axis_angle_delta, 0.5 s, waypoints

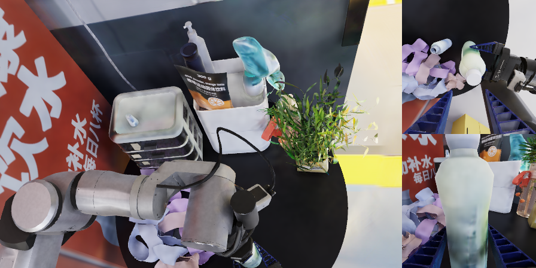R 276 -100 151, 86 51 1, 51 -86 1, 63. L 273 -91 312, 0 0 -100, -71 -71 0, 56. Camera 158 -219 1063, 44 26 -86, 11 -96 -24

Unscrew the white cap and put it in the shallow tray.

right position: -0.2 0.0 -0.3; rotation: -0.11 0.99 0.09 0.7; gripper: 2.2
left position: -0.4 -0.5 -0.3; rotation: -0.69 -0.58 0.43 0.1; gripper: 5.7
